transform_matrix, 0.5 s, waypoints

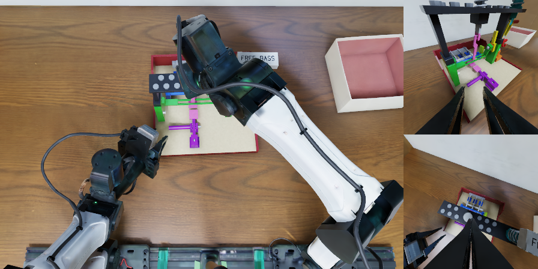R 379 33 296, 63 23 -74, 39 -92 5, 0. L 286 129 115, 78 -51 -35, -54 -84 3, 31. Camera 24 27 900, 32 0 -95, 0 -100 0
right matrix: 0.673 0.388 0.630 0.379 0.317 -0.921 0.228 0.033 0.668 0.046 -0.743 0.296; gripper: 0.000
left matrix: 0.312 -0.536 0.784 0.286 -0.160 -0.844 -0.512 0.129 0.936 0.034 -0.349 0.115; gripper: 0.031

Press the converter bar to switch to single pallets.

right matrix: 0.623 0.389 0.678 0.386 0.274 -0.921 0.276 -0.006 0.732 0.014 -0.681 0.346
left matrix: 0.312 -0.538 0.783 0.286 -0.161 -0.842 -0.514 0.129 0.936 0.035 -0.349 0.115
